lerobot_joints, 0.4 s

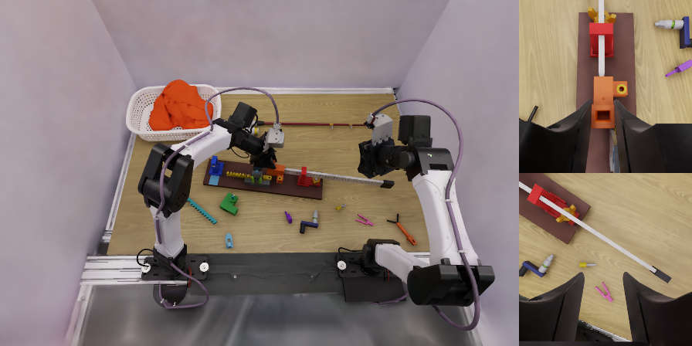R joints -3 60 64 -57 -17 -22, 248 -278 216, 58 27 -77, 42 -91 1, 43. L joints -30 110 81 -31 53 52, 317 -12 120, -14 -84 -53, -99 15 3, 24. Camera -183 49 938, 49 -1 -87, -1 -100 1
{"right_j1.pos": -2.7, "right_j2.pos": 60.1, "right_j3.pos": 64.5, "right_j4.pos": -57.4, "right_j5.pos": -16.6, "right_j6.pos": -22.0, "right_grip.pos": 50, "left_j1.pos": -29.9, "left_j2.pos": 109.7, "left_j3.pos": 80.9, "left_j4.pos": -31.3, "left_j5.pos": 52.7, "left_j6.pos": 52.5, "left_grip.pos": 28}

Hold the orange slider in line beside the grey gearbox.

{"right_j1.pos": -2.7, "right_j2.pos": 60.1, "right_j3.pos": 64.5, "right_j4.pos": -57.4, "right_j5.pos": -16.6, "right_j6.pos": -22.0, "right_grip.pos": 51, "left_j1.pos": -30.9, "left_j2.pos": 109.8, "left_j3.pos": 80.7, "left_j4.pos": -28.7, "left_j5.pos": 52.3, "left_j6.pos": 51.1, "left_grip.pos": 0}
